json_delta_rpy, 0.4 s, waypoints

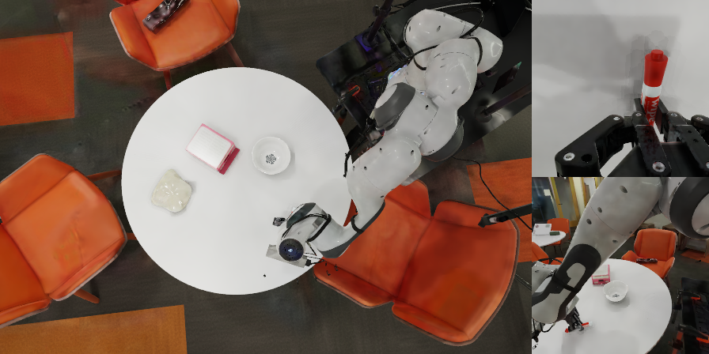R 615 170 25, -21 -19 -96, 64 -77 1, 17. Camera 726 174 1297, -10 -15 -98, -84 54 0

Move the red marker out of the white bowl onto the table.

{"arm": {"position": {"x": 3.3, "y": 7.1, "z": -10.2}, "rotation": {"roll": 0.4, "pitch": 0.2, "yaw": 0.7}, "grip": 0.00}}
